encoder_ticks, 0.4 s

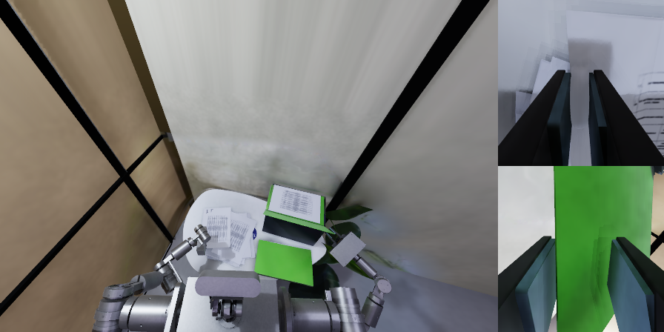R joints 98 -69 124 106 94 -71 -84, 363 -480 412, 78 62 3, -53 70 -48, 27. L joints -110 -96 137 -75 -9 95 -142, 391 236 56, -1 4 -100, 100 7 -1, 8. Camera -55 -36 1362, 67 -1 -74, 2 -100 3
3159,1261,3463,3254,3116,1244,1093,27,798,952,3612,1190,1941,3134,431,8

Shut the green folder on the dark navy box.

3337,1351,3346,3073,3147,1271,1318,32,761,1063,3525,1224,1861,3068,547,0
